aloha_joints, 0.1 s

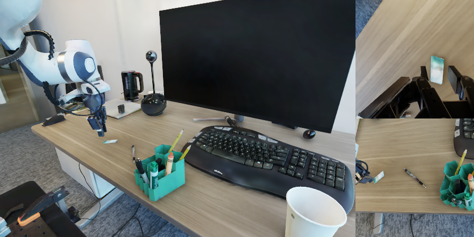R joints 24 47 8 -93 -16 138 87, 589 359 54, 4 -4 -100, 71 71 0, 35. Camera 258 -332 388, 70 60 -38, 64 -77 -4
[0.426, 0.815, 0.147, -1.619, -0.273, 2.410, 1.521, 0.39]

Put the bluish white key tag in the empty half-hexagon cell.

[0.408, 0.898, 0.167, -1.546, -0.241, 2.406, 1.500, 0.38]
